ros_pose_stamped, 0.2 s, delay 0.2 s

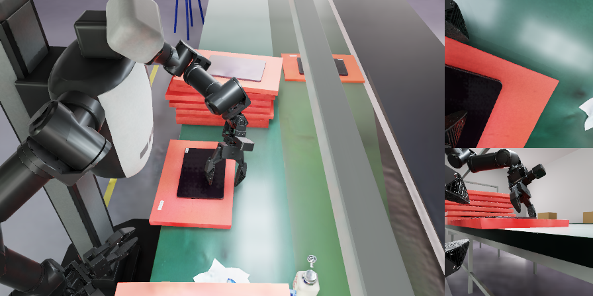R 17 -108 14, 64 77 0, 0 0 -100, 50. L 292 97 27, -16 -52 -84, -90 -27 34, 92. Camera 341 -747 1013, -4 73 -68, 100 6 0
right_pose: {position: {x: 0.0167, y: -0.1077, z: 0.0139}, orientation: {x: -0.666, y: 0.241, z: -0.242, w: 0.663}}
right_gripper: {position: 0.0504}
left_pose: {position: {x: 0.2917, y: 0.0973, z: 0.0267}, orientation: {x: 0.794, y: -0.537, z: 0.082, w: 0.272}}
left_gripper: {position: 0.0924}

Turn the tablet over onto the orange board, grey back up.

right_pose: {position: {x: 0.0181, y: -0.1058, z: 0.0132}, orientation: {x: -0.666, y: 0.241, z: -0.243, w: 0.663}}
right_gripper: {position: 0.0500}
left_pose: {position: {x: 0.2782, y: 0.0956, z: 0.0409}, orientation: {x: 0.788, y: -0.542, z: 0.076, w: 0.281}}
